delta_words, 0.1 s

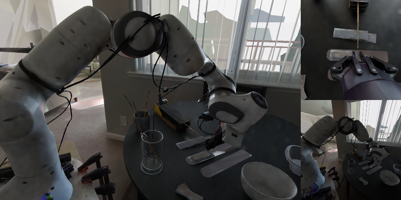R 288 523 666, -21 88 42, 89 0 45, 24. Camera 562, 0 39 92, 100 -1 0

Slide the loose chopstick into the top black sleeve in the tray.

R left 2 up 1 away 3 tipaway 0 close 24
